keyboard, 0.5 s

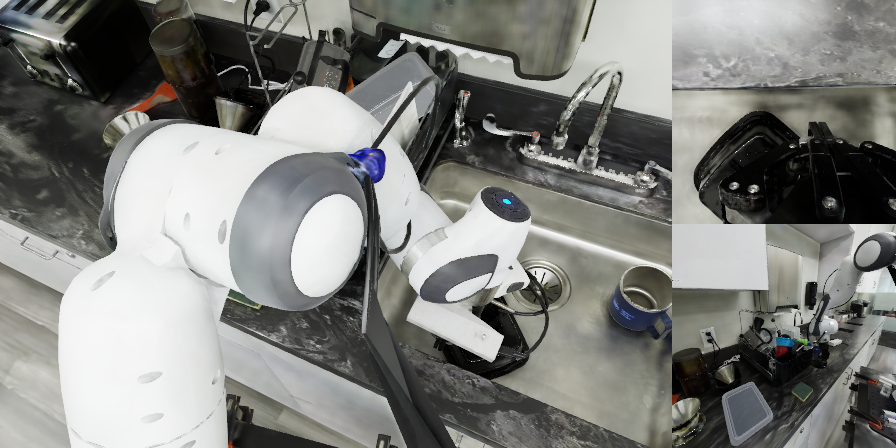R 46 945 348, -25 95 -18, -87 -13 48, 4. Camera 1046, -12 83 54, 99 14 0

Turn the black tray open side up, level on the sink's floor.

> a4 f58 s6
